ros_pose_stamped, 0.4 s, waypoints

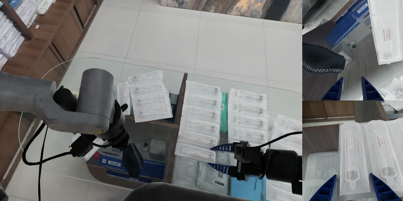R 279 -172 12, 7 81 -58, 100 -9 -1, 47. L 270 156 85, 0 0 -100, 65 76 0, 24. Camera 130 20 730, 41 7 -91, 18 -98 0
right_pose: {position: {x: 0.2792, y: -0.1723, z: 0.0120}, orientation: {x: -0.656, y: -0.598, z: -0.338, w: 0.312}}
right_gripper: {position: 0.0468}
left_pose: {position: {x: 0.2699, y: 0.1561, z: 0.0850}, orientation: {x: -0.348, y: -0.937, z: 0.002, w: 0.001}}
left_gripper: {position: 0.0241}

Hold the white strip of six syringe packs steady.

right_pose: {position: {x: 0.2801, y: -0.1719, z: 0.0121}, orientation: {x: -0.655, y: -0.599, z: -0.339, w: 0.311}}
right_gripper: {position: 0.0453}
left_pose: {position: {x: 0.2611, y: 0.1313, z: 0.0884}, orientation: {x: -0.367, y: -0.930, z: 0.002, w: 0.002}}
left_gripper: {position: 0.0226}
